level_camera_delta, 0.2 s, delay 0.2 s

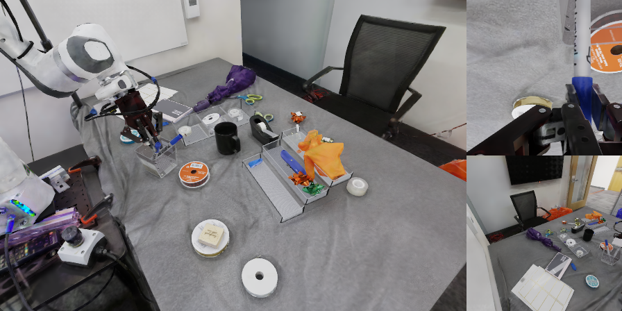R -259 461 566, 36 86 -35, 67 2 74, 17. Camera 615, -4 67 74, 100 6 0

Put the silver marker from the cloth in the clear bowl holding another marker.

R496502501501500500483
